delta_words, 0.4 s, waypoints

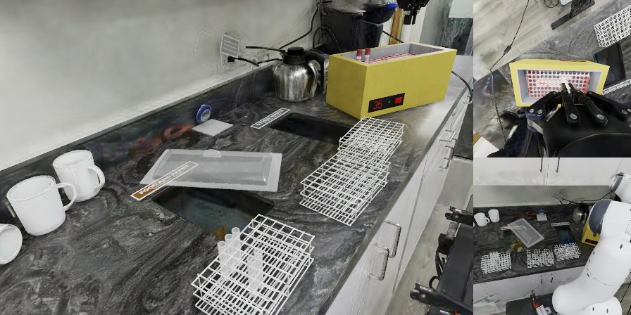R 488 146 1003, 0 100 1, -92 0 -39, 12. Camera 414, -3 49 87, 100 7 0

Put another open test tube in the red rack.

R left 1 down 51 away 21 tipnear 1 cw 2 close 12
